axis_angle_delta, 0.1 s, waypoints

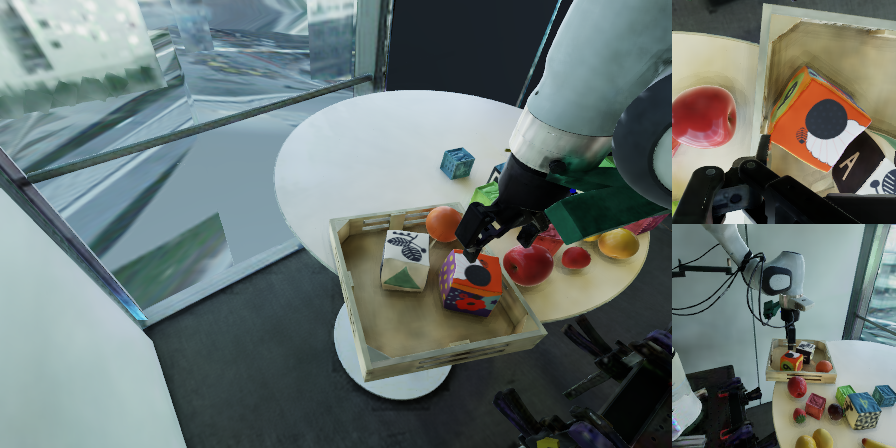R 436 84 150, -1 -1 -100, 29 96 -2, 87. Camera 323 445 518, 57 -39 -72, -56 -83 0

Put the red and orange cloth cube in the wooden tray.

position: 1.0 -0.2 -1.5; rotation: 0.02 -0.01 1.00 31.9; gripper: 8.8
